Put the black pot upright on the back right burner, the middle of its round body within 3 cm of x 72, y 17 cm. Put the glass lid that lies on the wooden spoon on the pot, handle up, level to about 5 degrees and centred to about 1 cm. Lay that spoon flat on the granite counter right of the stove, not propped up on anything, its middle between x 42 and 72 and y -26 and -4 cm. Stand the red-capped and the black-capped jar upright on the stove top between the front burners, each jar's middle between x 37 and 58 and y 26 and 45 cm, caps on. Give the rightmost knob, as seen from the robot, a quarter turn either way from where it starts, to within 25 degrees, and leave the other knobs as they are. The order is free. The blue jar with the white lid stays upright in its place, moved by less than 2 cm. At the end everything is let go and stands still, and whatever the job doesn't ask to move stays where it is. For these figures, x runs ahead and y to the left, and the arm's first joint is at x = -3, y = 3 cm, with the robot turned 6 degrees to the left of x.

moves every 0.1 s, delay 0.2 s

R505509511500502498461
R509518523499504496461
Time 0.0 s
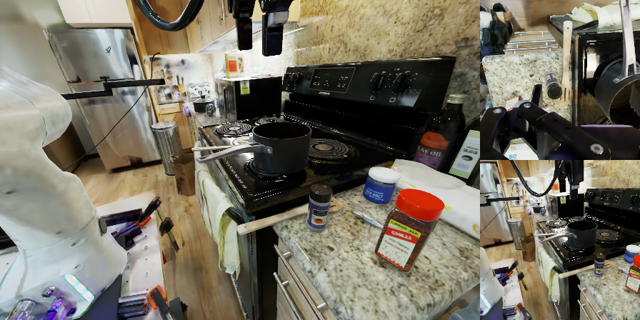C526 R505500316501599516470485594088e385436295

R513526533499506494464
R510522530499506495474
R510523531500506495484
R511523532500507494494
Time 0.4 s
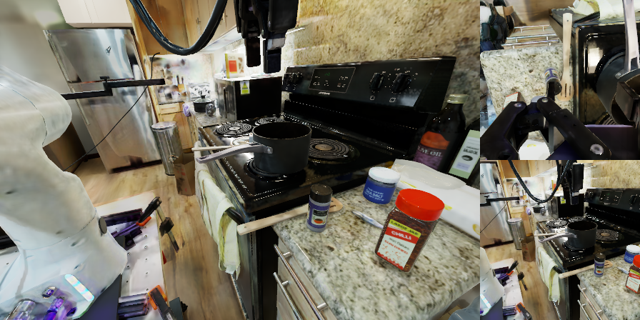C526 R508504321504599514472487595060e385436296

R513525537501508493500
R510520530501506495500
R510522531500506495500
R512523532500507495500
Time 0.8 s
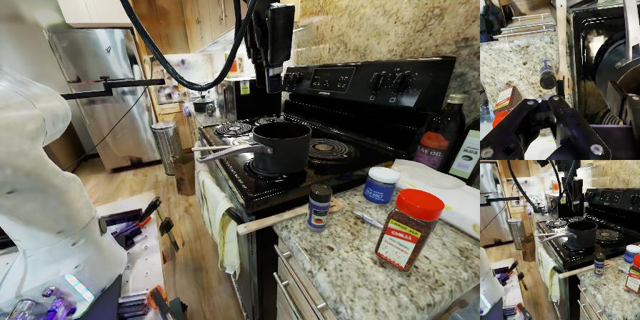C526 R511511330511599513477490597049e386435297

R514526537500508494500
R511522531501507495500
R511523532501507495500
R512523532501507494500
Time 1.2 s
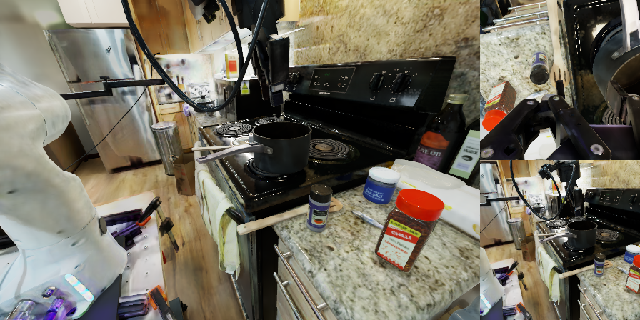C526 R515518339517598511482492598049e388434299

R513524534500507494500
R510521530500506495500
R510519526500505496500
R510516522500505496500
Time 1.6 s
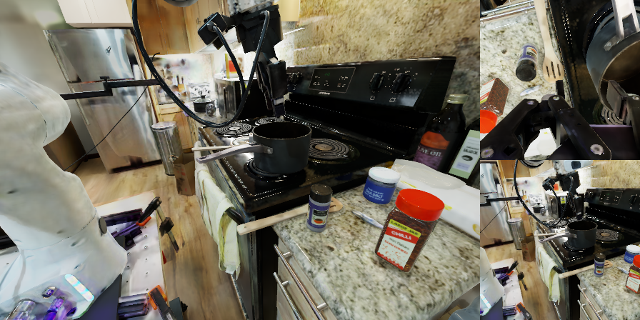C526 R518525347523597510488493599049e392433302

R509514518500505496500
R508512515499504496500
R507511512499503497500
R506508509499503497500
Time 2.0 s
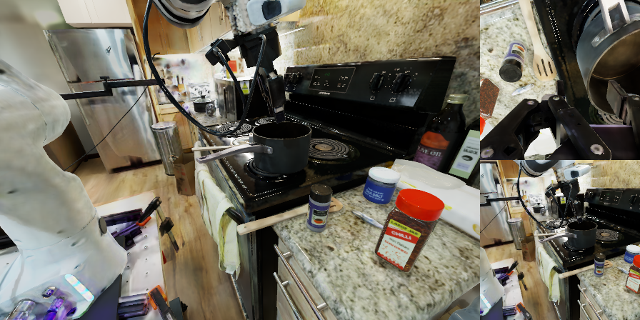C526 R520530355526596509492493599049e397432306

R506507507499503497500
R506506506499503497500
R506506505499503497500
R506506505498502498500
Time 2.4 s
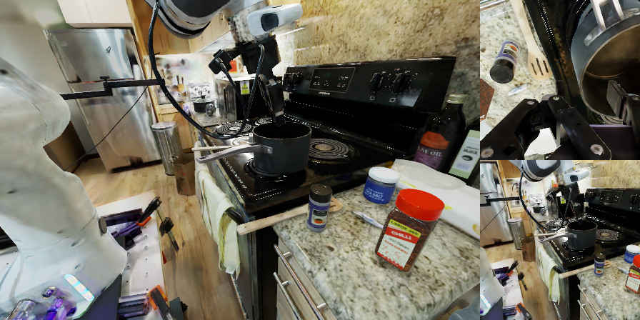C526 R521532358528596509494493600049e399431307

R505504503498502498500
R504503501
R504500499
R504499498
